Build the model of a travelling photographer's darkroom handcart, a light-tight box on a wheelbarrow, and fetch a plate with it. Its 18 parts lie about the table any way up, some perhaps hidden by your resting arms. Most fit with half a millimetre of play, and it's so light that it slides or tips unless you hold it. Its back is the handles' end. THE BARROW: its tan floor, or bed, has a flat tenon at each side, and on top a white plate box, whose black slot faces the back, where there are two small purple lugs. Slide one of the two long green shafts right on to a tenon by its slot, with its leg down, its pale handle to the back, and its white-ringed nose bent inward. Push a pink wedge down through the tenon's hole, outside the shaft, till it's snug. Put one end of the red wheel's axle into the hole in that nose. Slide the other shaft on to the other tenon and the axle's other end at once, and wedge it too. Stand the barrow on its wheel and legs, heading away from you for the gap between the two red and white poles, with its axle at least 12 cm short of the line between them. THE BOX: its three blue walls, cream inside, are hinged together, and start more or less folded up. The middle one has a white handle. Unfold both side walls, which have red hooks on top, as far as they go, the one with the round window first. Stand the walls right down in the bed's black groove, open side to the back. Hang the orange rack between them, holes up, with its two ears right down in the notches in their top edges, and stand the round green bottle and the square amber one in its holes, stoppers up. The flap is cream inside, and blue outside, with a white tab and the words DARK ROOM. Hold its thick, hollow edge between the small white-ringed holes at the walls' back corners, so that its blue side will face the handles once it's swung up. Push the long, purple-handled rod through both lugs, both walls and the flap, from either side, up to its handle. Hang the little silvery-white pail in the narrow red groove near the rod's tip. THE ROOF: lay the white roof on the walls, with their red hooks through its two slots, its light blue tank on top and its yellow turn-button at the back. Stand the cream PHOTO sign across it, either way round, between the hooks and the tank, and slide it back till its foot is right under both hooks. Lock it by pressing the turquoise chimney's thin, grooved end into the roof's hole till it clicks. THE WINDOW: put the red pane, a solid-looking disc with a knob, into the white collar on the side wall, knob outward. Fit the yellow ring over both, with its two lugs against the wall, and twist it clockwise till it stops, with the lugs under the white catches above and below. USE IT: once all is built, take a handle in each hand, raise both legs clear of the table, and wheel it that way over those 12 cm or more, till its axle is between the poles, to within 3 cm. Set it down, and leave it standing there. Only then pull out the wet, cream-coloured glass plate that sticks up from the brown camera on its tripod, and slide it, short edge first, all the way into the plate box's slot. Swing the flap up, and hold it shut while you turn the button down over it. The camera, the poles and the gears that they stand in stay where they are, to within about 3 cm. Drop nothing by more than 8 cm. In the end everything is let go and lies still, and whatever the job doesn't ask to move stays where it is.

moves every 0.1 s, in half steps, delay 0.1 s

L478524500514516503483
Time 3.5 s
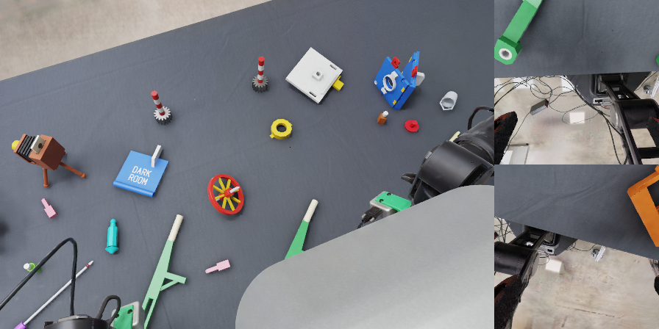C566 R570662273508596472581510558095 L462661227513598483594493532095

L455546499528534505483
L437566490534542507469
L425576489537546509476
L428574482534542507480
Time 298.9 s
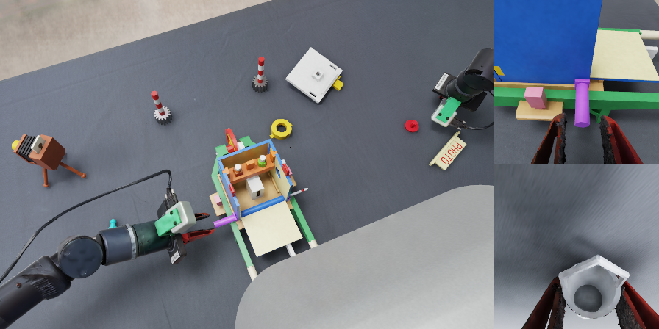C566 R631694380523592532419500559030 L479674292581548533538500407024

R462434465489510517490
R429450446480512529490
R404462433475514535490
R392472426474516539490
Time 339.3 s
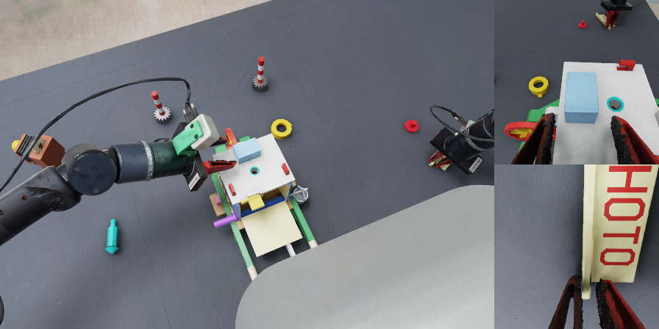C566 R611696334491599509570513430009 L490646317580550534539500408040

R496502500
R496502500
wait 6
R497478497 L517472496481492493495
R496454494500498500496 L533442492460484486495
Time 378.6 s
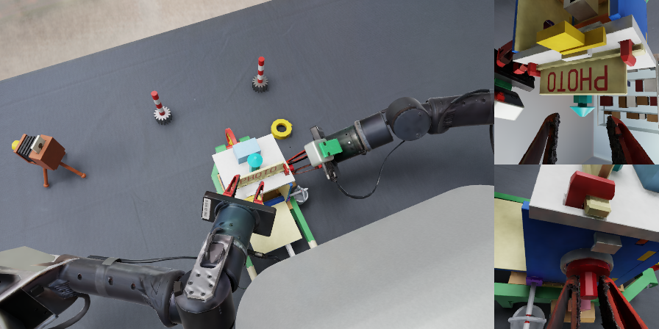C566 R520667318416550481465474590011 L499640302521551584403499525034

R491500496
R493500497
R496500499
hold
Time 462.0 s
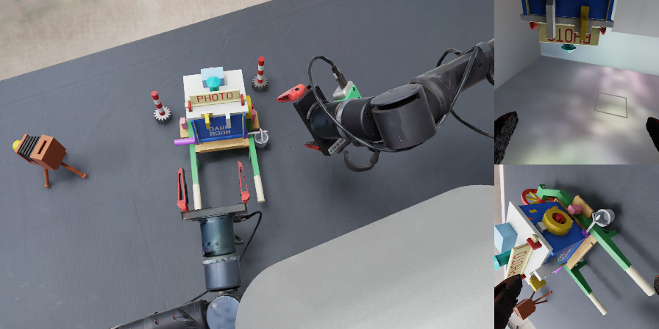C566 R519642330457579544555561443094 L481643310486482597401503486094

done
